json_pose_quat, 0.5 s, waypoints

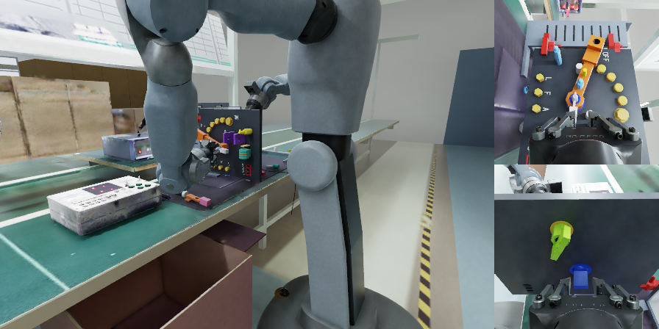R 350 32 159, 4 72 -70, 100 -7 -1, 34. L 320 151 152, 39 -92 1, 1 2 100, 20. Camera -273 801 309, 57 -79 -24, -81 -59 0
{"right": {"position": [0.350, 0.032, 0.159], "rotation": [0.269, -0.675, -0.627, -0.281], "gripper": 0.034}, "left": {"position": [0.320, 0.151, 0.152], "rotation": [0.698, 0.687, 0.146, 0.139], "gripper": 0.020}}

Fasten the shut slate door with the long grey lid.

{"right": {"position": [0.364, -0.041, 0.155], "rotation": [0.225, -0.688, -0.648, -0.238], "gripper": 0.035}, "left": {"position": [0.350, 0.143, 0.183], "rotation": [0.709, 0.696, 0.073, 0.093], "gripper": 0.006}}
